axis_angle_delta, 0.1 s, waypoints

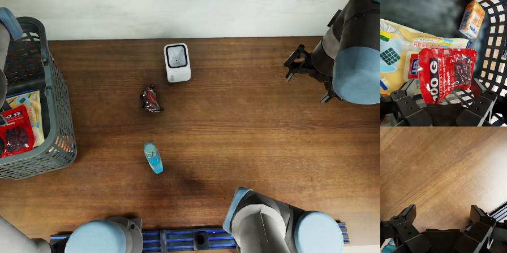R 332 -246 340, 1 -1 -100, -64 -77 0, 85. L 385 602 108, -52 -21 -83, -76 -33 56, 85. Camera 19 57 894, 37 -4 -93, -4 -100 2

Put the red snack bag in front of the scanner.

right position: 0.0 0.0 0.0
left position: 0.0 0.0 -0.6; rotation: -0.59 -0.60 0.54 0.2; gripper: 8.5
